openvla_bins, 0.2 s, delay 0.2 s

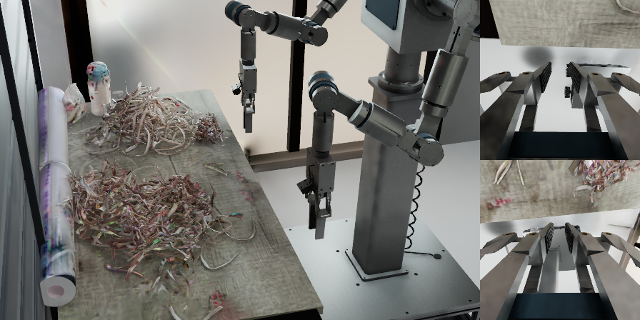R 25 -108 2156, 0 86 52, -16 -51 85, 21. L 189 171 1678, 0 86 51, -27 -49 83, 33. Base. Camera 1109, 0 -86 -52

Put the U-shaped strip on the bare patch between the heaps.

128 128 128 128 128 128 61 128 128 128 128 128 128 89 136 127 128
